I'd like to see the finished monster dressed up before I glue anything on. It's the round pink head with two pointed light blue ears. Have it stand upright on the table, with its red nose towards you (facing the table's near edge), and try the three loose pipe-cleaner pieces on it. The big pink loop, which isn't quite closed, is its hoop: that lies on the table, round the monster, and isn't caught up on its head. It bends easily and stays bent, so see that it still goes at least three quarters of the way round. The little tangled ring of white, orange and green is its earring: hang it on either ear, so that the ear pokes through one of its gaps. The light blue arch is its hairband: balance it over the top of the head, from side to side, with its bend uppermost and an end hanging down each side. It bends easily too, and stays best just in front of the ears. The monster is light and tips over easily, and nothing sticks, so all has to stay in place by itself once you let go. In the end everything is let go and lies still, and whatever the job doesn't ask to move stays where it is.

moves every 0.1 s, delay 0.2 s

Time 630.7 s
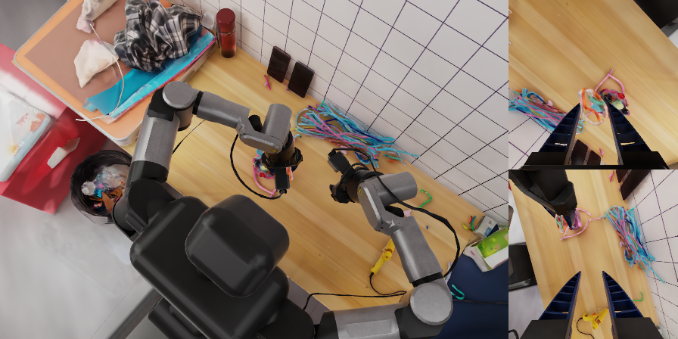C572 R569801335481592534578493563040e595723249 L532826351516598490402515489048e457744368

L497514501
L497513502
L495513504
L495512504
L494512504
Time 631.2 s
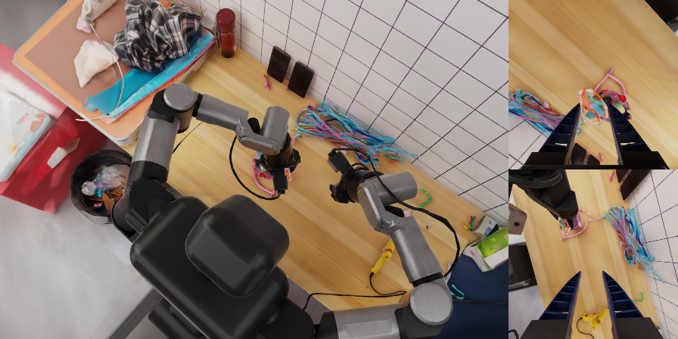C572 R569801335481592534578493563040e595723249 L531832352516598490402515489048e456747368

L496508503500500500520
L498503502500500500520
L500500501501500500514
hold
hold
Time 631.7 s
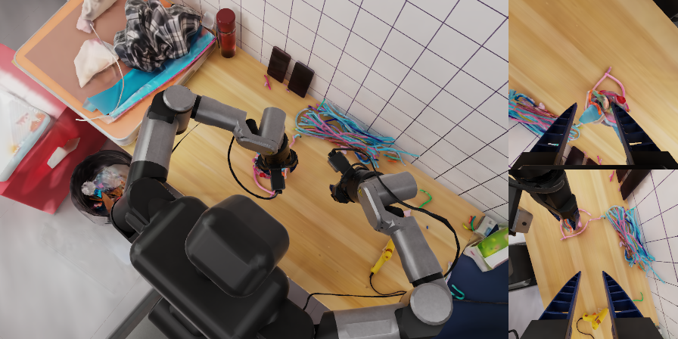C572 R569801335481592534578493563040e595723249 L529835353516598490402515489065e455749368

hold
hold
L499494500
L499488501
L501485501
L502484501
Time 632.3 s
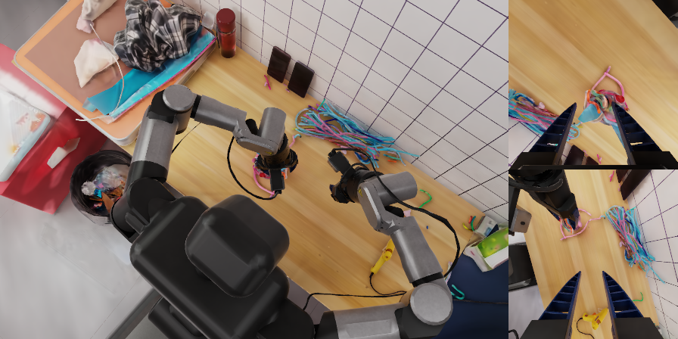C572 R569801335481592534578493563040e595723249 L528833353515598490402514489067e455747368

L501484500
L501485501
L501486501
L501485501e500486502
L502484500e500484502
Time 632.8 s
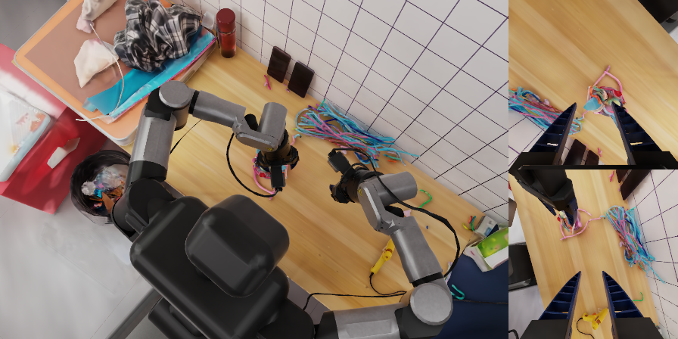C572 R569801335481592534578493563040e595723249 L528827353516598490402514489067e454744369

L501484501
L500485501
L501486501
L502491500
L501497500
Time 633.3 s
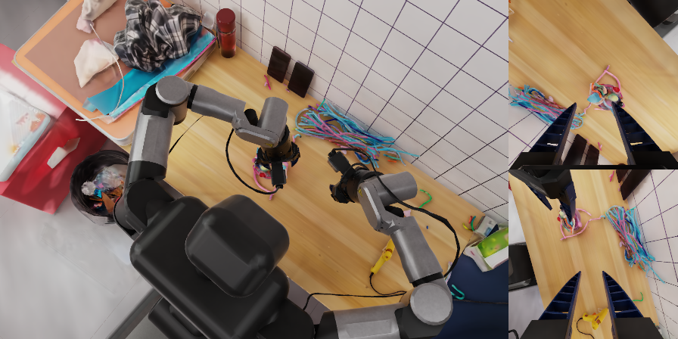C572 R569801335481592534578493563040e595723249 L529819353515598490402514489067e454739369

hold
hold
hold
hold
hold
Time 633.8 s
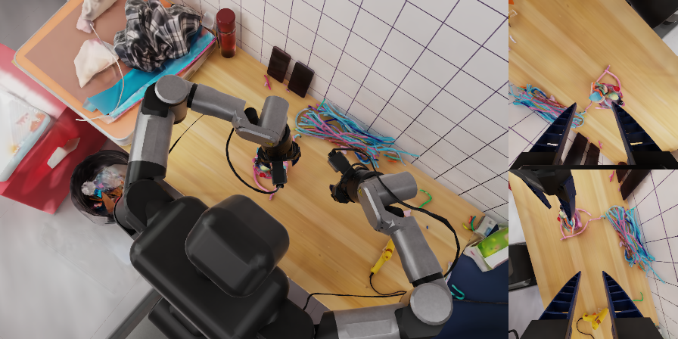C572 R569801335481592534578493563040e595723249 L529818353516598491402515489067e454738369

hold
hold
hold
hold
hold
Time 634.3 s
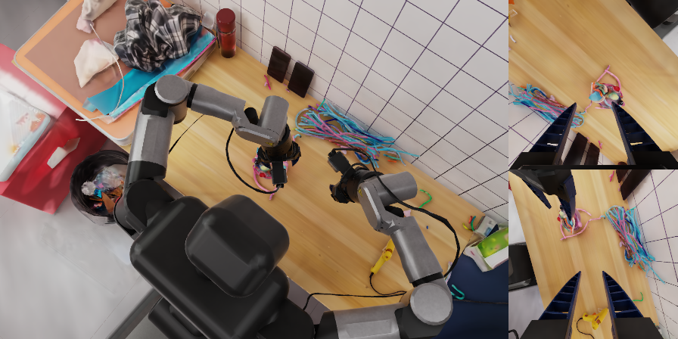C572 R569801335481592534578493563040e595723249 L529818354516598491402515489067e454738369

hold
hold
hold
hold
hold
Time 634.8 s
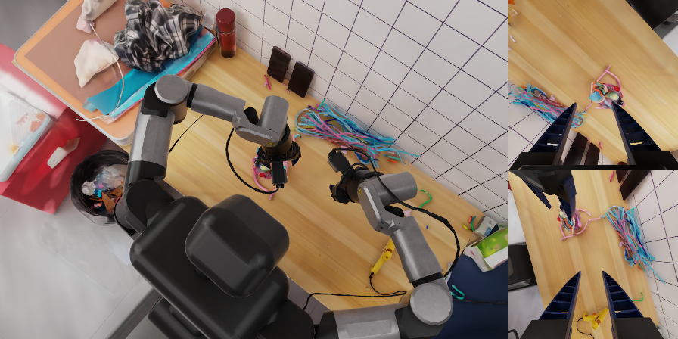C572 R569801335481592534578493563040e595723249 L529818354516598491402515489067e454738369

done
